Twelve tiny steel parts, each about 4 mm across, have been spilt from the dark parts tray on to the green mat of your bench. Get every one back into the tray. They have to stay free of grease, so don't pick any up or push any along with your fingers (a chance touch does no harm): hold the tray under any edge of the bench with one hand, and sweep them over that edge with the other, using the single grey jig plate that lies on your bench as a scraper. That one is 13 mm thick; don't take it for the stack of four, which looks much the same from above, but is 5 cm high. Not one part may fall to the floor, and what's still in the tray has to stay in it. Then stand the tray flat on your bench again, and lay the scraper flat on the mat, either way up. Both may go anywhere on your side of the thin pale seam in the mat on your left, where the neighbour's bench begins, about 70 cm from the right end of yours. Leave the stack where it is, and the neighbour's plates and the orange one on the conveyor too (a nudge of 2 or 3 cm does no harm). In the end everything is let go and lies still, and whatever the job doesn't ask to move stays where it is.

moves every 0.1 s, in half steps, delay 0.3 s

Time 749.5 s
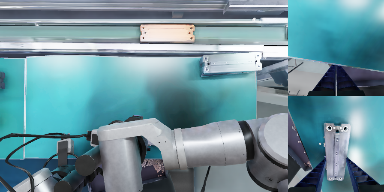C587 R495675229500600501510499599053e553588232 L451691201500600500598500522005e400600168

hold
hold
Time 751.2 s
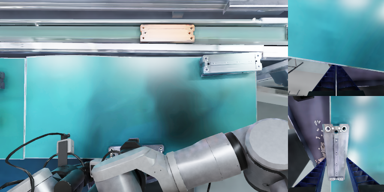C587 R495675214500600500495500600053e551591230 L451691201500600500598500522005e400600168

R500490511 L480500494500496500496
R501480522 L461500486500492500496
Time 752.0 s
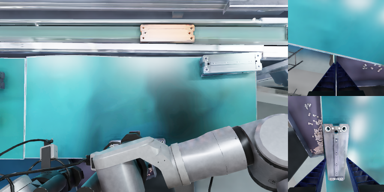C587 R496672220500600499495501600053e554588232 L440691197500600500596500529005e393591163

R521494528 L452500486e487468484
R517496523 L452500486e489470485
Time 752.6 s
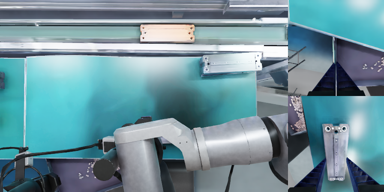C587 R504671230500600500495500600053e562585234 L423690192501600500595499531005e386578159

R501514508 L444500481500504500496
R506516508502500499507 L443500475499516503496
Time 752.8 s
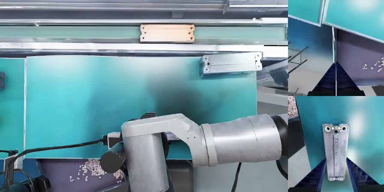C587 R507671232500600500495500600053e564584234 L416691190500600500595500531005e384573158

R502510506 L469500474499522503496
R500506504 L490500476500528500496
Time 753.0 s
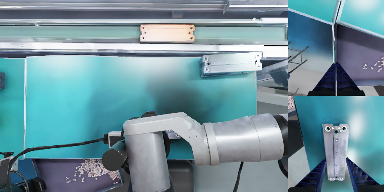C587 R507672233500600500495500600053e565584234 L412691188501600500595499530005e383570159

R497504503 L496502476500534500496
R499502503500500500517 L500498480500528500496
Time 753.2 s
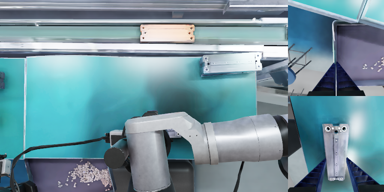C587 R508674233500600500495500600053e565585234 L407690186500600500597500524005e381566159

R499500503500500500517 L504494483500522500496
R499500503500502500511 L500468491500512500496
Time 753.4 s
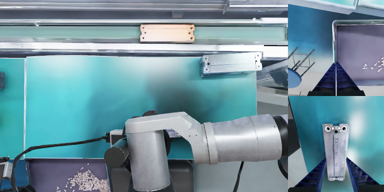C587 R508674233500600500495500600053e565585234 L406691184500600500599500512005e381565159

L499444494
R499478503 L501420502
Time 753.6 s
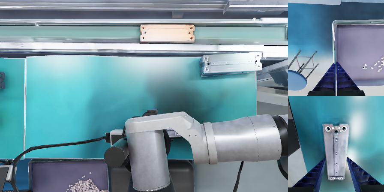C587 R508674233500600500494500600067e565585234 L406690182500600501600500501005e381563160

R499456503 L503404501
R498424505 L504416505
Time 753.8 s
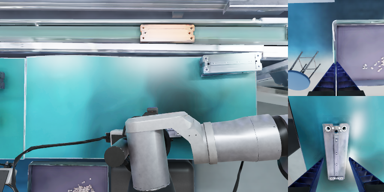C587 R508674233500600500495500600068e565585234 L406685181500600500600500499005e379557161

R498404505 L506436508e504422568
R496406506 L506464530e503464542
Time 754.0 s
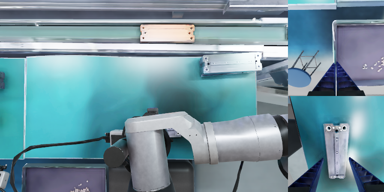C587 R508670233501600499496501600068e565583235 L406675181500600501600500500005e378548166

R496418506 L509486546
R498434505 L505496552
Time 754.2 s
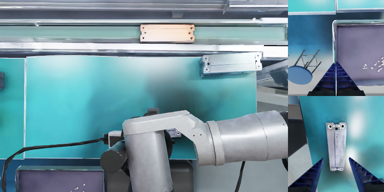C587 R508664233501600499496501600068e566580236 L406669182500600501600500500005e378541171

R498450505 L507498560
R500462504e501452517 L504500570
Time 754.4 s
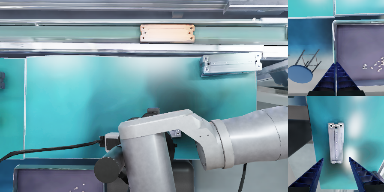C587 R508653233501600499496501600068e566576238 L407666186500600500600500499005e378538175

R500466504e499448518 L507500582
R501480508 L503500551
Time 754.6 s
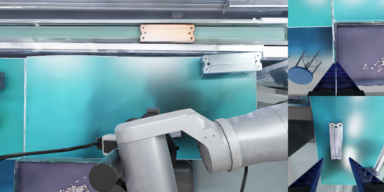C587 R507649233500600499495501600068e566573239 L408666190500600500600500499005e378539175

R501494502 L505500550
L506502559
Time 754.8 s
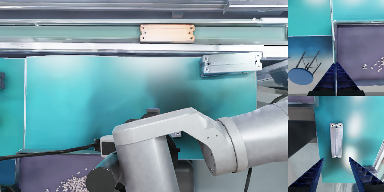C587 R507645233500600499496501600068e566569241 L409666197500600499600500499005e378543175

Re501476506 L509500581
Re499472507 L503500551
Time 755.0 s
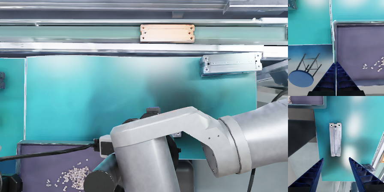C587 R507644233500600500495500600068e566567241 L410666202500600500600500499005e377547175

R502498506 L505500550
L506502559
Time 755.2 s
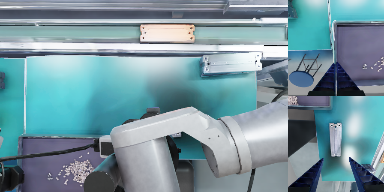C587 R507644233500600499496501600068e566566242 L410666208500600500600500499005e377551175

L509500581
L505498550
